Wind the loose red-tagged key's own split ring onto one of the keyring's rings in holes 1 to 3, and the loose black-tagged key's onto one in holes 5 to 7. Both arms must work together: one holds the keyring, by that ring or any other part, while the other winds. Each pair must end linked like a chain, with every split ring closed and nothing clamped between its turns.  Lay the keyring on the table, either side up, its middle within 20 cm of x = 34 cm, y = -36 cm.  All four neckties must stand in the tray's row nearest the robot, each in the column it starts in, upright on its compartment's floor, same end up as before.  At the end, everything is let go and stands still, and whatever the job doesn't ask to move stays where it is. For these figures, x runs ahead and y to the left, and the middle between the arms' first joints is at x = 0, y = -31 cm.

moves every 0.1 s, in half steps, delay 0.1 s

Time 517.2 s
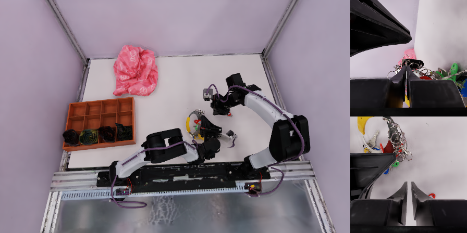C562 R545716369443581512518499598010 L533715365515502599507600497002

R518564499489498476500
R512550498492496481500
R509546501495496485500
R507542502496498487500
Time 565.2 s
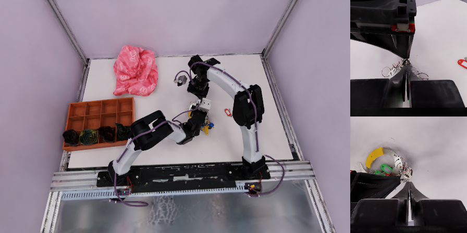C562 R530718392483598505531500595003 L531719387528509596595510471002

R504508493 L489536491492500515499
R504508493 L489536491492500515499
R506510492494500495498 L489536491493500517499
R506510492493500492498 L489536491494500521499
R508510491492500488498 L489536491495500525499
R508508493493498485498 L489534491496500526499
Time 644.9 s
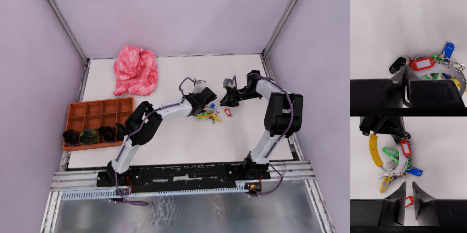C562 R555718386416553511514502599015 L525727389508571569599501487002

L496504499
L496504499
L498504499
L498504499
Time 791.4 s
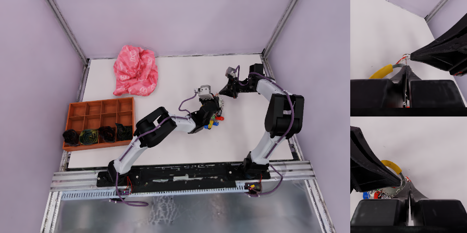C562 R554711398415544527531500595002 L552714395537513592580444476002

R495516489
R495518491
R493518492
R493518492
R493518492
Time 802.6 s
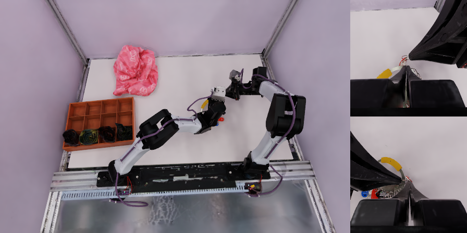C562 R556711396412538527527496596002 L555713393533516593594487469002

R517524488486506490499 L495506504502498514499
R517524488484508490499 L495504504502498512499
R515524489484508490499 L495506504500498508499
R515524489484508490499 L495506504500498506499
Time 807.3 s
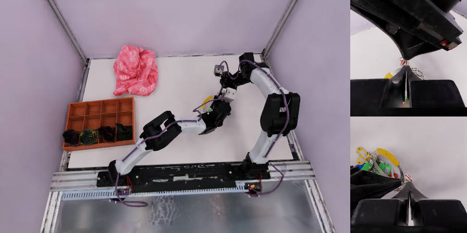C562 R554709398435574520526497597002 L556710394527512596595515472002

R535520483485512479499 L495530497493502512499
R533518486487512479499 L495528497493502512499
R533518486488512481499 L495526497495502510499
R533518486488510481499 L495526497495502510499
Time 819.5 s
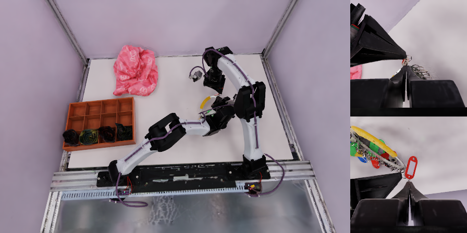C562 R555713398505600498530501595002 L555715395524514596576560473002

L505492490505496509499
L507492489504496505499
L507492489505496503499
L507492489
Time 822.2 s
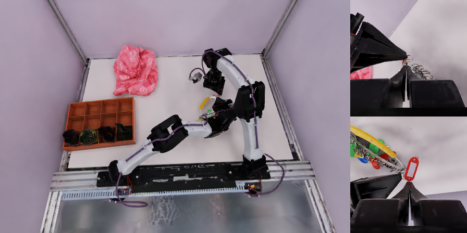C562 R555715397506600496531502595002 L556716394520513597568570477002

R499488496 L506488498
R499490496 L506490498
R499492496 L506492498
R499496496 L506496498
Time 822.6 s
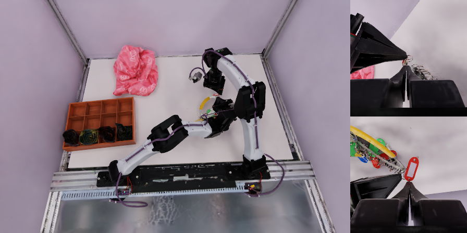C562 R555714397506600497531501595002 L555715394520511597568570478002

R499498496 L506498498
L506498498
L506498498
L504498499
L504500499
hold
L504500499
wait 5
R499496498500500500514
R499494498500500500510
R498492499504500511508 L502498499495502485499
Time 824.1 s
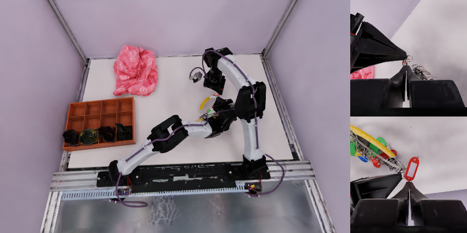C562 R557712395509599494531503595013 L555715394518512598567571478002

R484496517513500528500 L508492498492504467499
R474502531521500540500 L512488492489504451499
R466504546525500549500 L515484487487506443499
R455508558530498556500 L519472486487508437499
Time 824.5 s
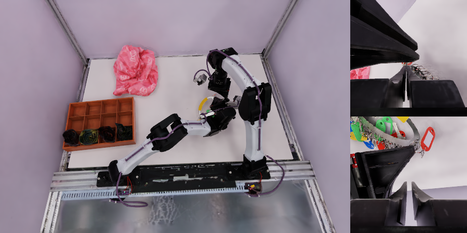C562 R561709390506599492533506594012 L552719396516515598575562478002

R448512562532496557500 L525462486488512433499
R445512565533496559500 L527458485487512431499
R443510568535494558500 L529460487487512431499
R447506566533494559500 L526460490487510429499
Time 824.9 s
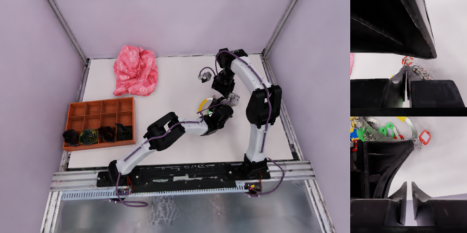C562 R560709390487599498534506594012 L552719395521519596587542473002

R455506560530494556500 L518458497488506426499
R455504558530494558500 L516456499488506426499
R449502559532494557500 L518456499488506426499
R445498561535492558500 L522454497490508426499
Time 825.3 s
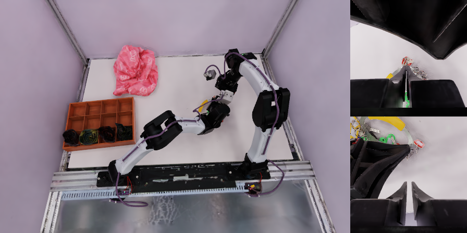C562 R561711390472596504535507593012 L551720395523521595595516473002

R447494560535492558500 L522452497489508424499
R447494560535492558500 L521450500491506423499
R449492559535490558500 L521450500491506423499
R450490561537490558500 L524446497491508423499
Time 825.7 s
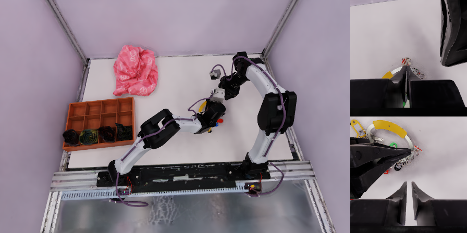C562 R561712389456589508536510593012 L549721395526522594597490476002

R452488567539490559500 L529442493493510423499
R453484573541492559500 L534438488495510422499
R456480574543492558500 L536436487495512422499
R456478574545492557500 L535438485495512422499
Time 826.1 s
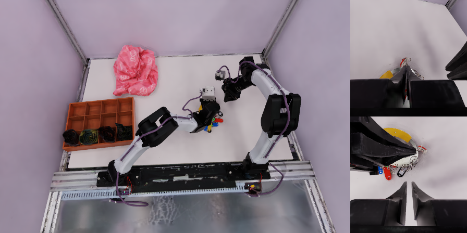C562 R560714389441580511536513593012 L548722397528522594591464481002

R457478572547492557500 L533438486493512423499
R458474569544490547500 L533434486498512438499
R463470570541490538500 L535434485502512451499
R465466569538488528500 L537432484508514464499
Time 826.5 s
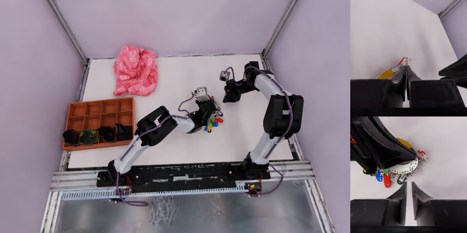C562 R558715390430570516535514593012 L547722397530521593582444486002

R467468564537490524500 L535434483510514472499
R471472561534490521500 L533436484509514476499
R473472561534492521500 L531440484510512478499
R475476556531492518500 L526444488509512483499
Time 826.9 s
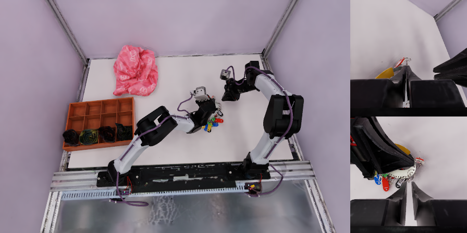C562 R557713391428567518533511594012 L549720397533519592578439484002

R479480548526494515500 L520452492508508485499
R485484540521496513500 L515468493507506489499
R490490535517496507500 L509484495505502494499
R494496527512498505500 L505498494
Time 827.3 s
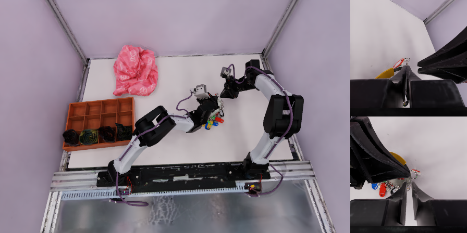C562 R555711395423560521531505595012 L551713396537512592573434479002

R498500521507500502500 L503508495
R500500515 L501510496
R502496508 L501510496
R503496503 L501510496
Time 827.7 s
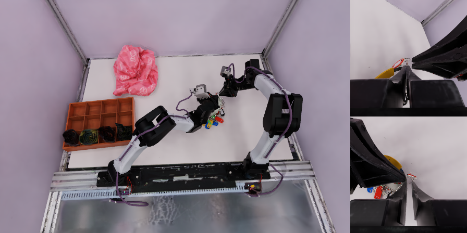C562 R554711397422559523530502595012 L551712396538511592572434479002

L501510496
L499510498
L499510498
L498510501
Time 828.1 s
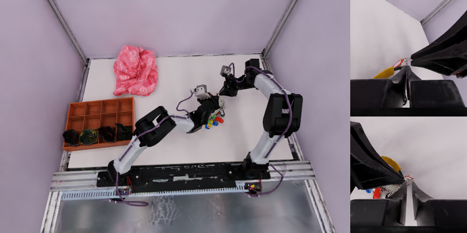C562 R554711398422558523530502595012 L552712396538511592572434478002

L498510501
L498510501
L498510501
L498510501
L498510501
L498508501
L498510501
L498508501
L498508501
L498508501
L498508501
L498506501
L498506501
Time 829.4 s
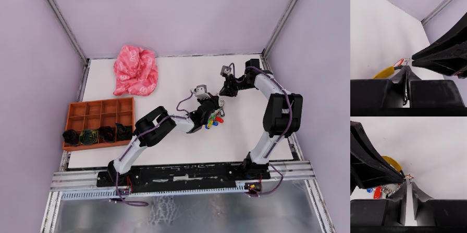C562 R554711397423559523530503595012 L552713396538512592572434479002

L500504500
L500504500
L500504500
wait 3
R499500502
R497500503
R495502504
R493504504
R491504505
R491506505
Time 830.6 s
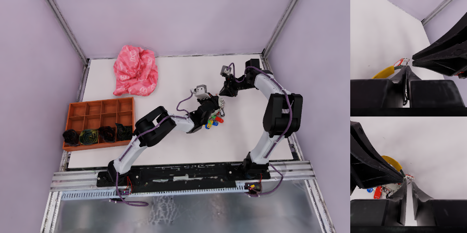C562 R554711397423559523531503595012 L552713396538512592572434479002

R494506506
R494506506
R492506507
R494506506
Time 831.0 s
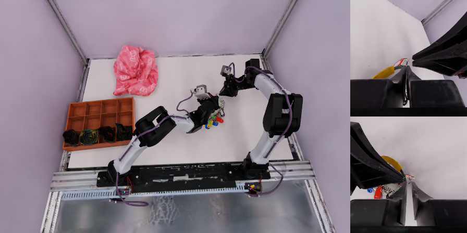C562 R555711398423559523532504595012 L552713396538512592572434479002

R494506506
R493506504
R492508502
R494508500
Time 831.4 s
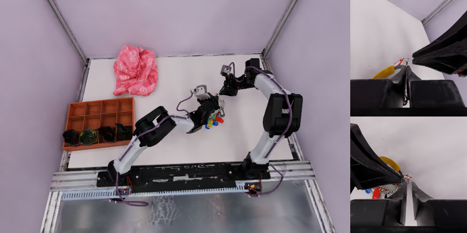C562 R554711399423559525531502595012 L551713396538512592573434479002

R497508497
R501510496
R501510496
R501510496
R501508496
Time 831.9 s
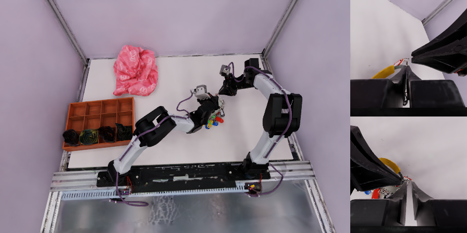C562 R554711399423559524531501595012 L551713396538512592573434479002

R501506496
R501504496
R501502498
hold
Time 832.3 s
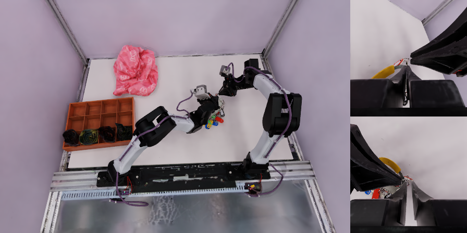C562 R554712398423559524531502595012 L551713396538512592573434479002

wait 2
R498500499497500490500
R496502499494500481500
R492502500492500473500
R490498503491500469500
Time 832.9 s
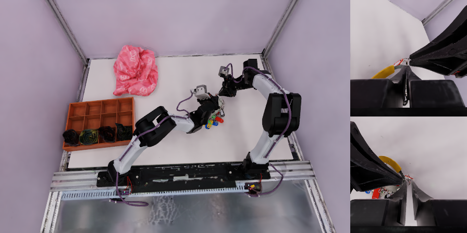C562 R553713398426564522530502595012 L551713396538512592573434479002

R495494506491500469500
R499496502491502469500
R502498499492502473500
R501500498492502475500
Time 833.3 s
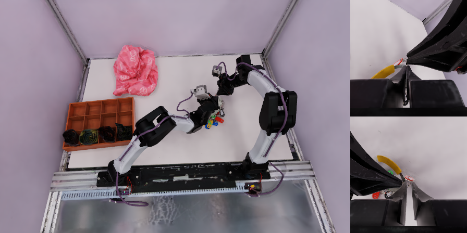C562 R551713399436574519530501595012 L551714396537513592573435480002

R503496497493502483500 L502496499
R504494499495502489500 L502494499
R504494499496502495500 L502494499
R502494499 L502494499
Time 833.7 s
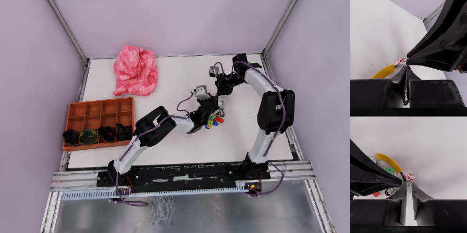C562 R552714399440578518531502595012 L551714396537513592573435480002

R500490500 L502494499
R498490501 L501494502
R499490502 L500494500
R499492502 L500494500
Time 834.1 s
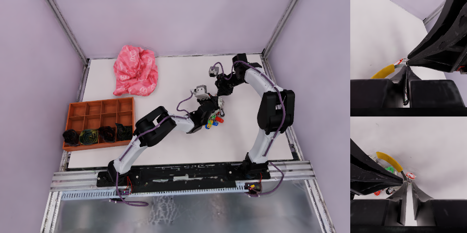C562 R552714398441579517531502595012 L551714396537513592573435480002

R499496502 L500494500
L501494502
L500494500
L500496500
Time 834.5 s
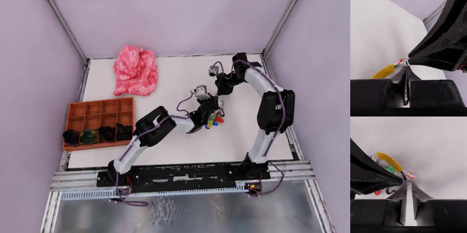C562 R552713399441579517531502595012 L551714396537513592573435480002

L500496500
hold
hold
hold
hold
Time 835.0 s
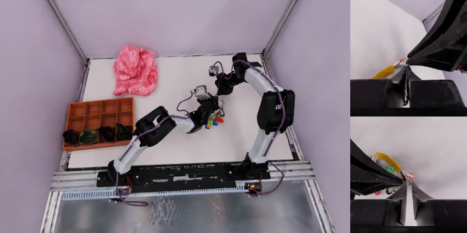C562 R552713399441579517531502595012 L551713396537512592573435479002

hold
hold
hold
R499500502
R497502503
R497502503
R497502503
R497502503
R499500504
R499500504
R499500504
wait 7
R499500502502500499488
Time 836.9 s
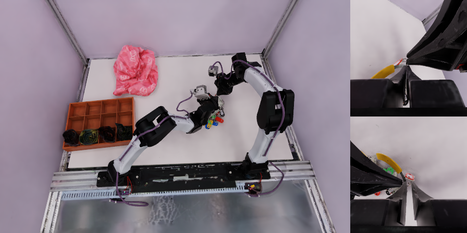C562 R551713399441579517531502595012 L551714396537512592573435479002

R499500502502500499488
R500500500500500500494
hold
hold
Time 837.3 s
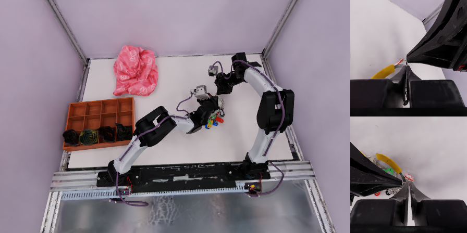C562 R551713399441579517531502595005 L551714396537512592573435479002

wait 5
R500498500498500492496 L502498501501500504499
R500498500495500485496 L501498502502500508499
R502496499493500477496 L502498501504500511499
R504494499492500473496 L502496501505500515499
R508492498491500471496 L504496499505502517499
R511490496491502471496 L506496498506502519499
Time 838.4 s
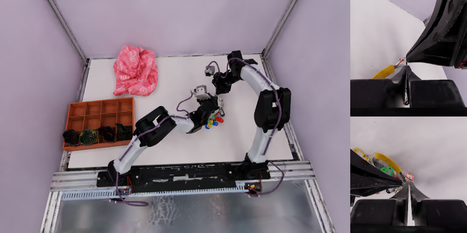C562 R550714399450586514530502595005 L551714396536512592575437479002

R513488496493502471496 L508496498504502520499
R515488493493502471496 L508496498504502520499
R517488493491502471496 L507494496504502520499
R515490493491504469497 L507496496504502520499
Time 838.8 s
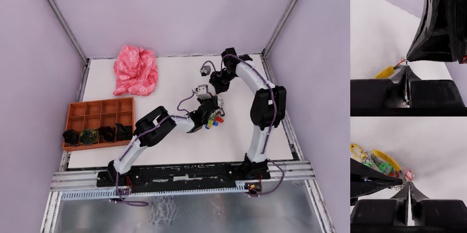C562 R550713400461592511529501596004 L551714396536513592579442478002

R517490493491504469497 L508496493505502522499
R516490491491504469497 L508496493505500522499
R518490490492504475497 L508494493505500517499
R520492492495504483497 L508494491504500511499
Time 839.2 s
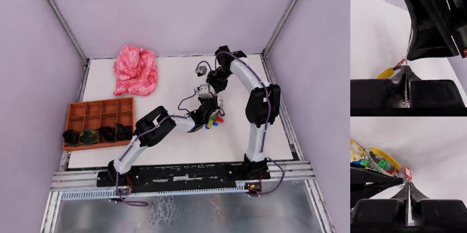C562 R550712400472596507530501596004 L551714397535514593582448476002

R520494492496504489497 L508496491502502508499
R520494492498504492497 L508496491502500506499
R519494492498502492497 L506496494502500506499
R517494493498502494497 L506496494
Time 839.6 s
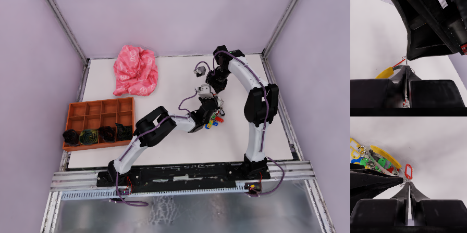C562 R550712399475597506530502595004 L551714396536514592583450476002

R515494495 L505496496
R510492499
R504492501
R502492501 L497498503
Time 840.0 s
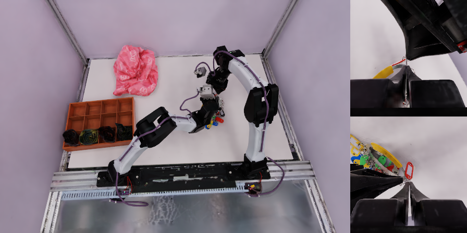C562 R551712398477597505530502595004 L552714395536514592584452475002

R501496502 L497498503
R500496500
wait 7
R502498499498500494497 L499500502504500513499
R504498499496500487497 L501498502508500527499
R506500498494500479497 L502498501512500538499
